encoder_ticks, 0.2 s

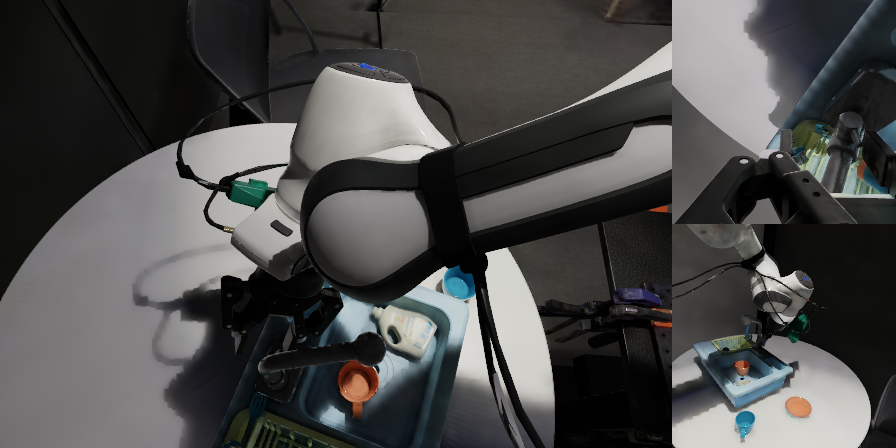R joints -18 38 15 -93 39 138 -137, 748 28 173, 28 53 -80, -91 -11 -39, 52. Camera 652 127 721, 4 -45 -89, -100 -10 0
1841,2475,2223,987,2492,3614,492,52

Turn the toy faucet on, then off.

1848,2488,2220,1011,2487,3612,504,52
